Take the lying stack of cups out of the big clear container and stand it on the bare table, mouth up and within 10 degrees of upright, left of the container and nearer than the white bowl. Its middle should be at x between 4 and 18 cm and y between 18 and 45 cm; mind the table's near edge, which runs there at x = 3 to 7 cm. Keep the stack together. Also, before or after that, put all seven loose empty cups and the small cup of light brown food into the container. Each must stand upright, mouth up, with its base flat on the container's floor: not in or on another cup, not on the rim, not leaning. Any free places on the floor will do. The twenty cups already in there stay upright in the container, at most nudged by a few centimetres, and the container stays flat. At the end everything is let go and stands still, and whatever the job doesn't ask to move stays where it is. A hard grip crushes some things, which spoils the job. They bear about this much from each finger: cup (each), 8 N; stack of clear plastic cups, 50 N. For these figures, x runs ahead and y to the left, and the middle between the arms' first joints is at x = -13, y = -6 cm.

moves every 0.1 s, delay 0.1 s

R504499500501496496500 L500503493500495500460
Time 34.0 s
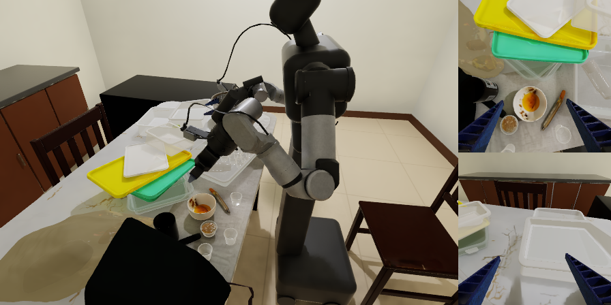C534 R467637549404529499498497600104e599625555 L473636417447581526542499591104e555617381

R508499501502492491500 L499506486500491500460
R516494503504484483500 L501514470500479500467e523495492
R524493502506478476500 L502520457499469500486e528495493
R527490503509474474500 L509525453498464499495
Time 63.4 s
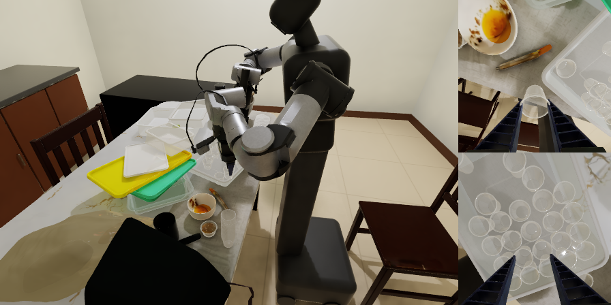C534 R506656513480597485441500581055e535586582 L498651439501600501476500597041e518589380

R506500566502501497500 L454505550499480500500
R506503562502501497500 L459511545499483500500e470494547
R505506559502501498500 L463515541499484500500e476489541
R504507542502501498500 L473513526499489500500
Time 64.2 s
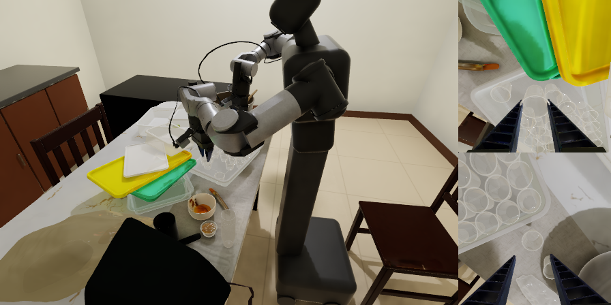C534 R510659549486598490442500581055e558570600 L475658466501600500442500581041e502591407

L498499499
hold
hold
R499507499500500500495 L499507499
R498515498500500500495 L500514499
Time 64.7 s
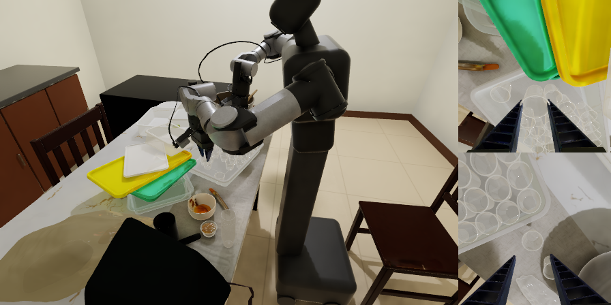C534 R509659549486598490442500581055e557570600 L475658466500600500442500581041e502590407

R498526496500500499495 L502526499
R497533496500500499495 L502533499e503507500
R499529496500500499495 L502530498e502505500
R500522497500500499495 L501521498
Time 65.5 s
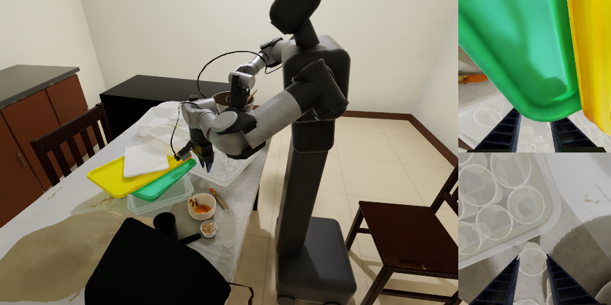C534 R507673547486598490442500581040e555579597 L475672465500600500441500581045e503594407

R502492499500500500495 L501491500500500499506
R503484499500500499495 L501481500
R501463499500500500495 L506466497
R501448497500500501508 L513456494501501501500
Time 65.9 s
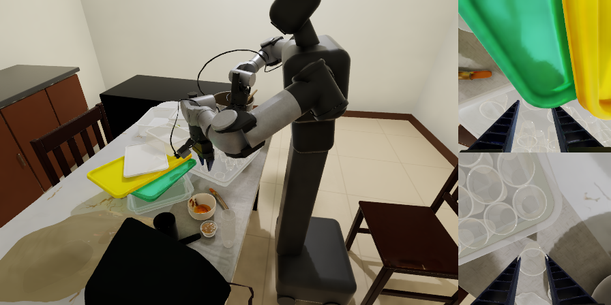C534 R509668547487599490442501581039e554577597 L476667465501600499441501581052e503592406

R494453480500502502500 L512467481501517501500
R489466462500505502500 L510482468501532501500e504475468
R484483444500506501500e453531470 L509494460500537500518e508477465
R480494437500507501500e446537457 L506497460499539500518
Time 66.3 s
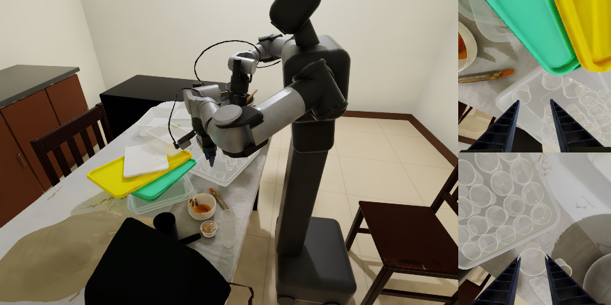C534 R507653537486599491447500585039e547575594 L480656455500600500469500595055e504584395

R479499433499507501500 L507500451499533500511
R479500436500506501500 L507500440500526500500
R480501436501505500500 L506500433500520499500
R480502436501505500500 L504499431500516499500
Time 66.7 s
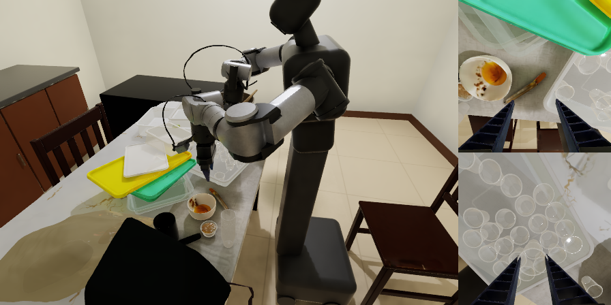C534 R499652510485598492456501590039e527586574 L482655433500600500515500599069e512575380

R481507441500506500500e469496443 L503500429500515500500
R483511446500506500500e477493447 L503501429500516500500
R487511464501504501500 L504509435500516500500e532484479
R492509477 L503516440499515500500e526491485
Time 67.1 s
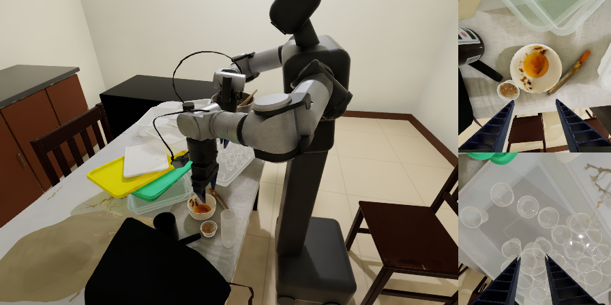C534 R492655486484598493463501593040e516587552 L483655405500600500540500592069e526565366

R495505492 L504517458499511499500
R498501497 L503513474500506499500
Re497491499 L502507489
Re497491500 L501503495
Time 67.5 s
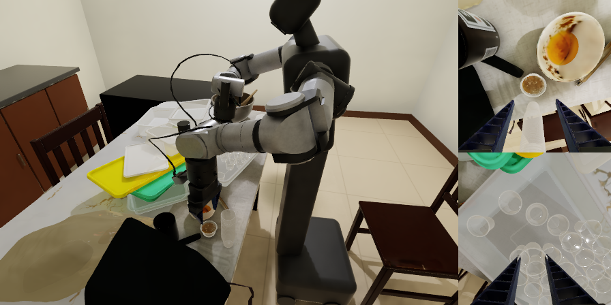C534 R491657482484598493464501593040e515587547 L483661390500600500553500585069e532563363

R498499502
hold
hold
hold
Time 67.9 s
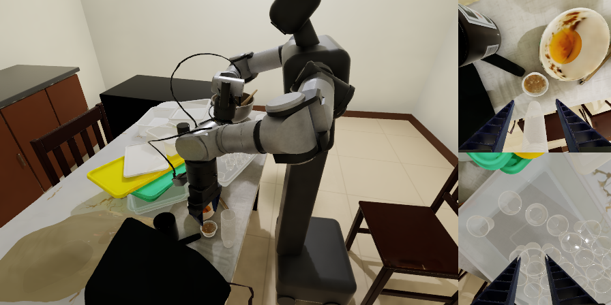C534 R491657482484598493464500593040e514586547 L484661389500600500553500585069e532564363

hold
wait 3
R498507501 L500507500500500500495
R497514501 L500515501500500500495
R496526502 L501526500500500500495
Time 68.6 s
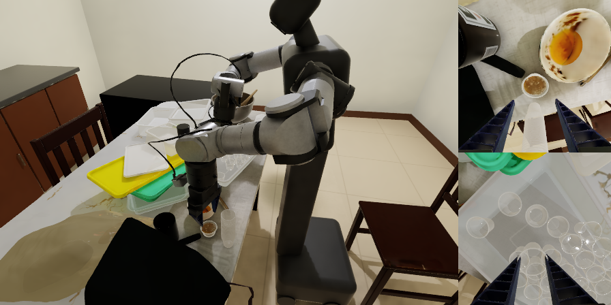C534 R490658482483598493464500593040e514586547 L483663390500600500553500585067e532565363

R496533501 L501532500500499500495
R498529501 L502528499499499499495
R499522500 L502521499499500500495
R500513499 L501511499500500500495
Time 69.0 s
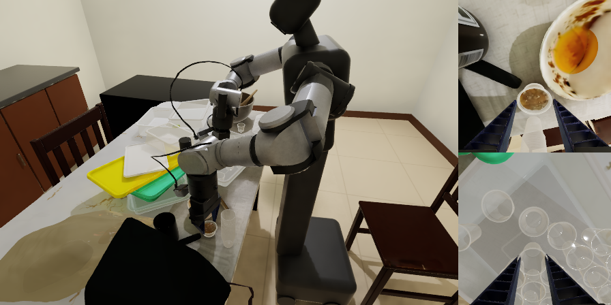C534 R488670483483598493464500593040e516590546 L483675390500600500553500585059e531572364

R501507500 L502504499500500500495
R501502499500500499514 L500500499500500500495
R501501499500500499511 L500500499500500500495
R501492499500500500506 L500491498500500500495
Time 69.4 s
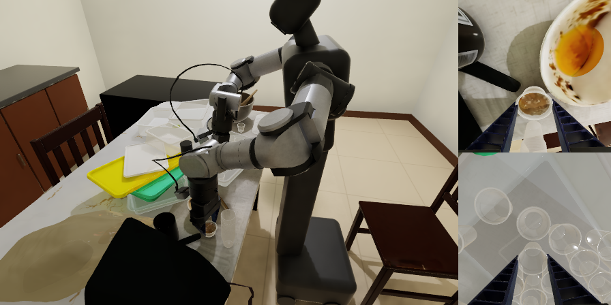C534 R488672483484598494465500594047e516591546 L483676390500600500553500585054e531572364

R502483500 L500482498500500500495
R504475504501496500500 L499462498500500500495
R507472509501492498500 L498446499500500500495
R512479528503483496500 L497453513499491501508
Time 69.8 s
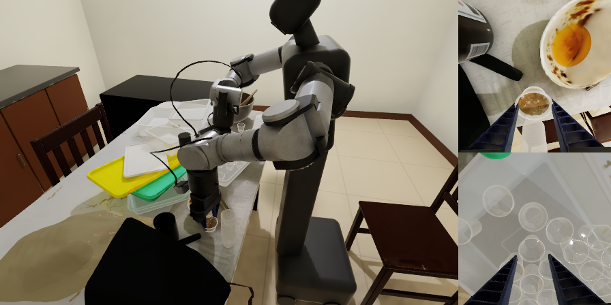C534 R490665484485599494461500592051e515588549 L484665389501600500552499585052e532567363

R516488547504476495500 L500467529500482501500
R520493560506470493506 L504482551501473501500
R523495563507465492506 L504491562500467501500e480528512
R514497537504479495500 L503497544500480500500e485524510
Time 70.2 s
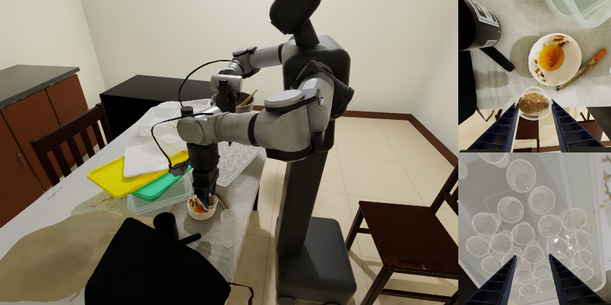C534 R497660504496600497429499570054e518582562 L485654403500600499521501598052e529564365

R514498537504484497500 L502497545501479500500
R518496552505478496500 L504498557500468500500
R522496567507478496500 L506500572501471501500
R522496565506481498500 L506501570500476501500
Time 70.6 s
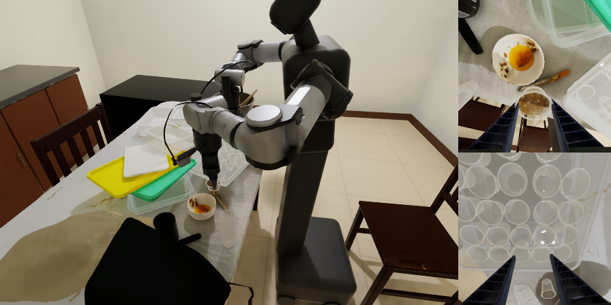C534 R503658524501600504411499545056e525576576 L487653425501600500480500598052e520575373

R522497565505482498500 L506503570500478500500
R522497565505481498500 L505505569500478500500
R521501560505482498500 L505510563500479500500
R520504554505484498500 L505513557500480500500
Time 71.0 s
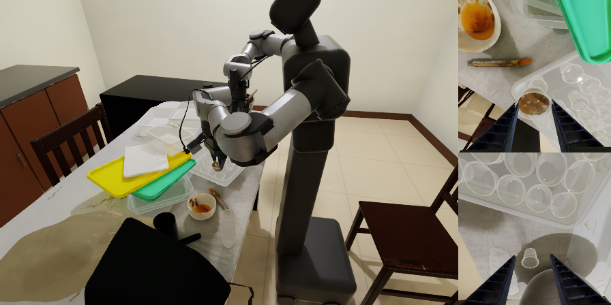C534 R512657554501599513401499515056e541567592 L490656457501600500444500583052e507587392

R515506538504489498500 L503512538500486500500e487504532
R510505523503493499500 L501508522500491500500e490496519
R505503509501496499500 L499504508499496501500
R503502503 L500501503
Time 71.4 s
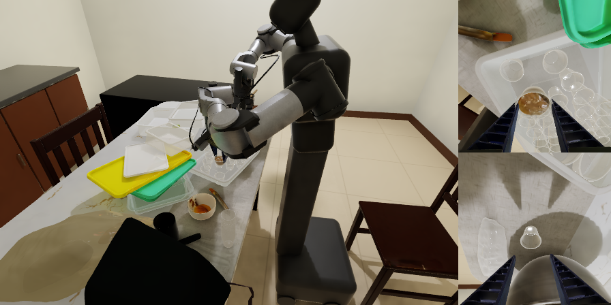C534 R516658565501598518400500503056e549563597 L491660468501600500432500573052e503590402

hold
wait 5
R500508501500500500495 L499507500
R500515502500500500495 L499514499
R502525504500500500495 L502526499
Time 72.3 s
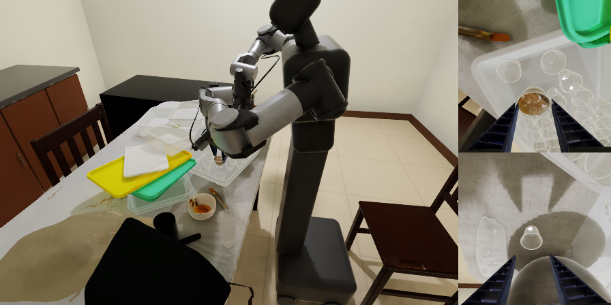C534 R516660565501598518400500503053e550564597 L490661468499600500432499573052e503590403

R502532505500500500495 L502534498
R504528505500500499495 L503530498
R503521504500500499495 L502522499
R501510502500501500495 L501513501
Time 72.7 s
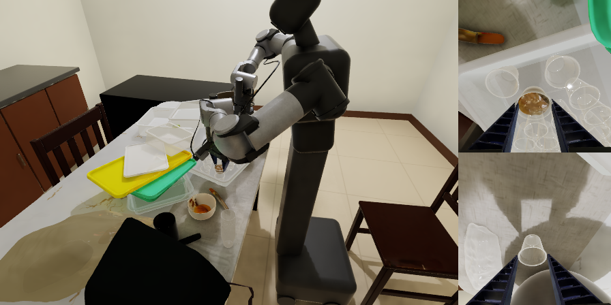C534 R516671567500598517400500503047e549569597 L490672467500600500432500573052e505595403

R501503500500501500495 L502508500
R499500500500500500495 L501503500500500499514
R499500500500500500495 L501501500500500499511
R500491497500500500495 L502491501500499500507
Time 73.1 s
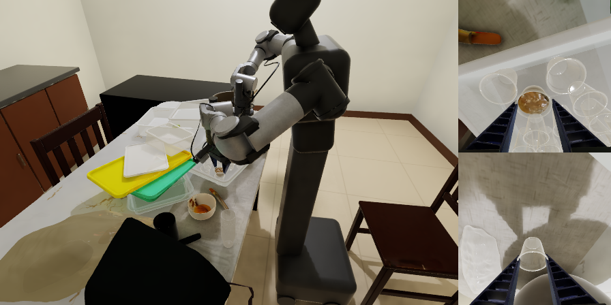C534 R517673567501598517400500503040e549570596 L490675467500600500432500573063e505595403

R501482493500500500495 L502482501
R500462485500500501495 L505471496501504500500
R500447478500500501508 L509465491500506501500
R495454469500509502500 L497467474499517503500
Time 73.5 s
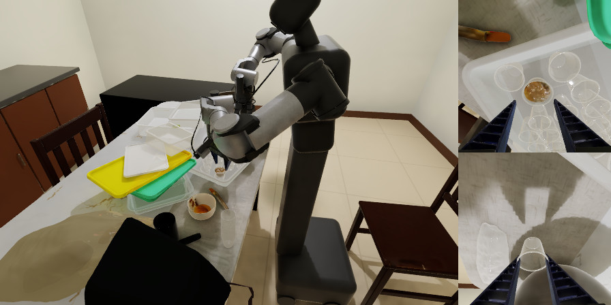C534 R519663563502598518400502504040e547567596 L492666466500600500433500575063e505592400

R494467465500519502500e473504485 L485471458499527504500e503465465
R492482456500529501500e464515476 L477472446498530505500e510460458
R489490452500537501500 L477470445497533506500
R488495449500540501500 L480462448499534506500
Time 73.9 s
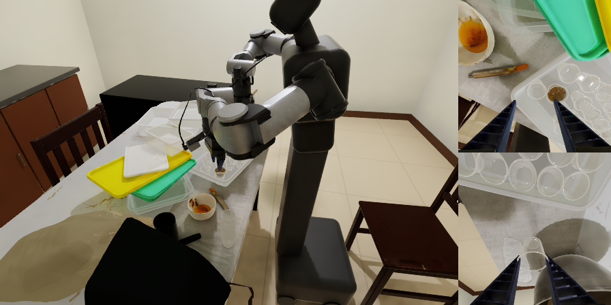C534 R517652548507598517407500538040e537568589 L486654448494600498468500595063e508578387

R488496450500540501500 L484455451500535506500
R488497449499540500500e471501467 L486464454500531506500
R488497449499540500500e475497469 L488476456500527505500
R487499446501540500500 L492491467501518503500
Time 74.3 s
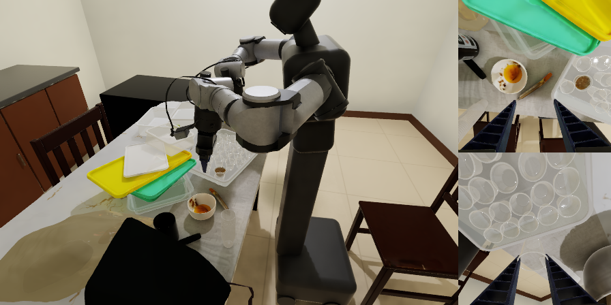C534 R513650526515598509446501584040e524573575 L479639427485599502517500599063e519563372

R489500441500539500500 L493500478501510502500
R488501435500537501500 L498503490500504500500
R486502431500537501500 L500501497
R486504428499536500500
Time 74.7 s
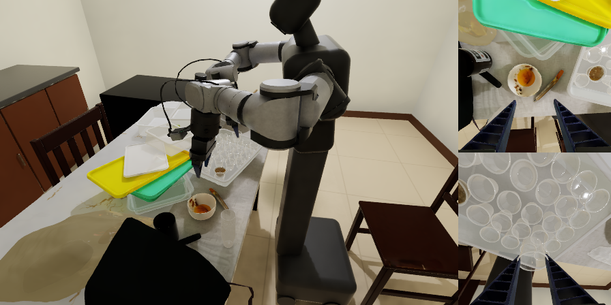C534 R509651501518598501501499600040e515576560 L477638420483598505530500595063e526558367

R486505430499536500500
R487508438500533500500
R489511445500530501500
R492511464500521501500
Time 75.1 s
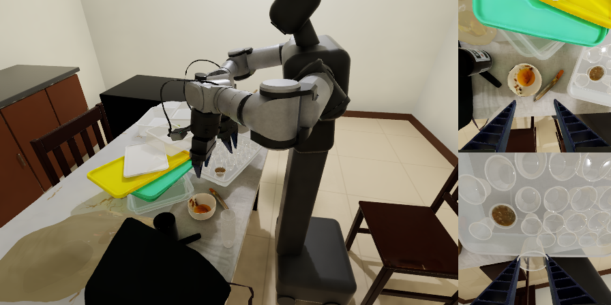C534 R504655471515598491555500584040e511580542 L477638420484599505530500595063e526558367

R496508480500512500500
R497504492500506500500
R500501497
hold
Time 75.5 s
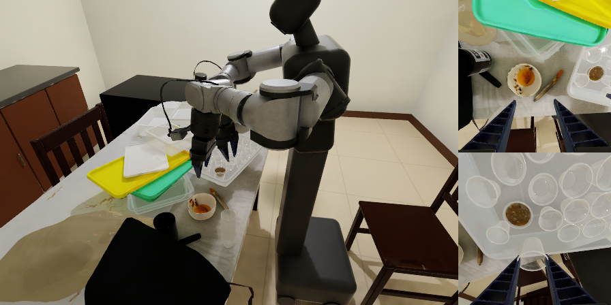C534 R503657466513598489563500578040e511582536 L477638420484599505530500595063e526558367

hold
R500507500
R501515500
R503526500
R504532499
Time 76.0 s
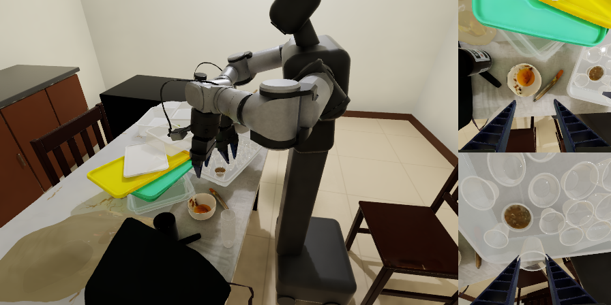C534 R503661465513598489563501578040e512583536 L477638420484599505530500595063e526558367

R503528500
R502520500
R501512500
R501507500
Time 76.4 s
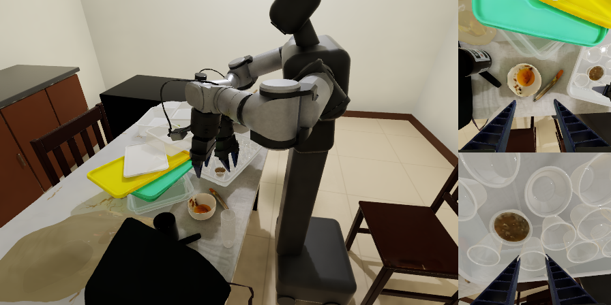C534 R504671465513598489563500578040e514588535 L477638420484599505530500595063e526558367

R500502500500500500514
R500499500500500500511
R499490500500500500506
R499482501
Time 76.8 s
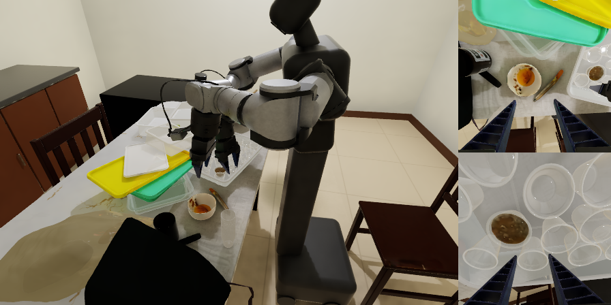C534 R504671465514598489563500578051e513587535 L477638420484599505530500595063e526558367

R495463503
R494450506
R491459509501485506500
R493476511503469510500
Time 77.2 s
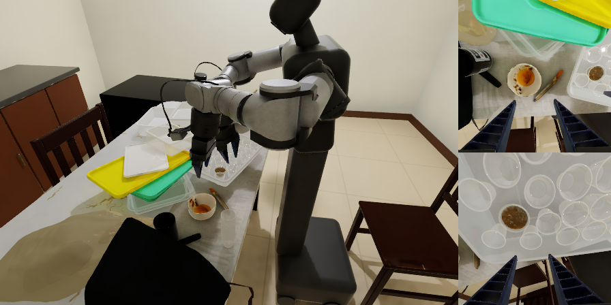C534 R503657467513599490560500580051e511582537 L477638420484599505530500595063e526558367

R494484514505463512500
R494486516505462512500
R493482522503462513500
R491479526501463513500
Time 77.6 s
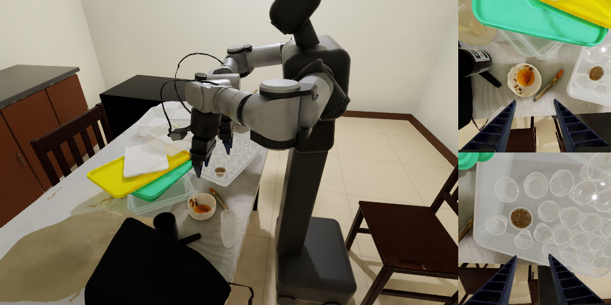C534 R500649475497600498504502600051e510573540 L477638420484599505530500595063e526558367

R490485530499464512500
R490492531498466512500
R494499526498477508500
R498503517499486504500
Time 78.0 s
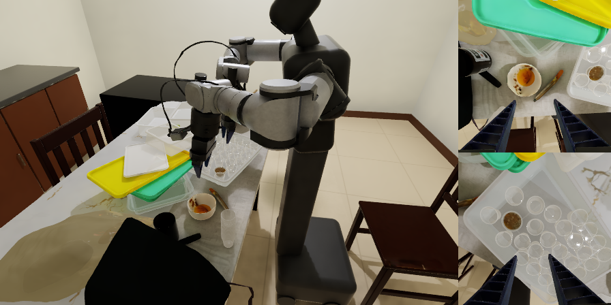C534 R495645486483598492459501591051e511569551 L477638420484599505530500595063e526558367

R499503508500493502500
R500501503
hold
hold
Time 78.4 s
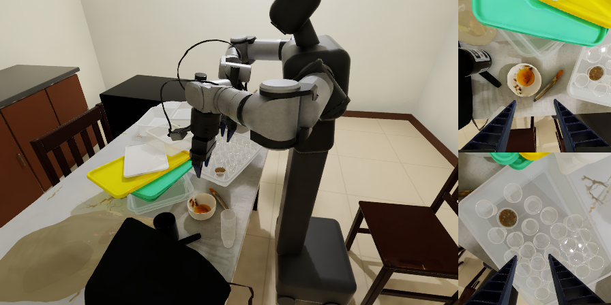C534 R495646488482598491454500589051e512568556 L477638420484599505530500595063e526558367

hold
hold
hold
hold
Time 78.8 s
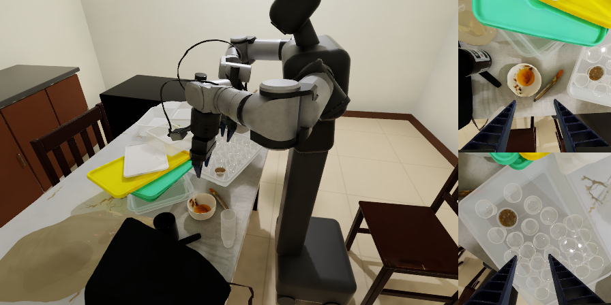C534 R495646488482598491454500589051e513568556 L477638420484599505530500595063e526558367

hold
hold
hold
hold
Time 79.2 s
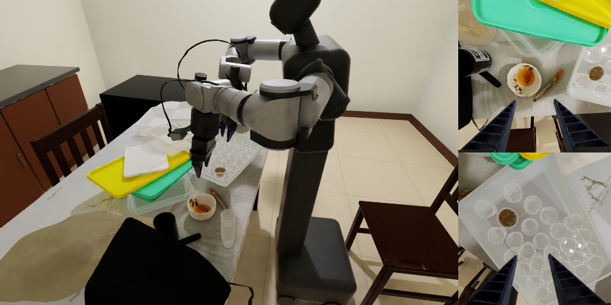C534 R495646488482598491454500589051e513568556 L477638420484599505530500595063e526558367

hold
hold
hold
hold
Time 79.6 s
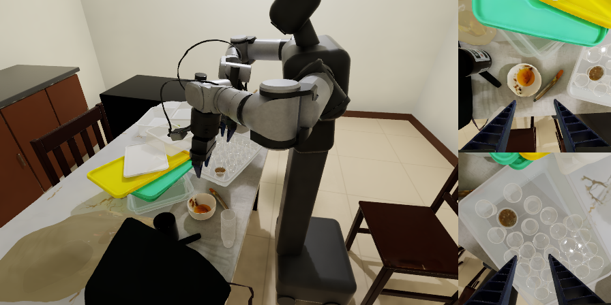C534 R495646488482598491454500589051e513568556 L477638420484599505530500595063e526558367

done
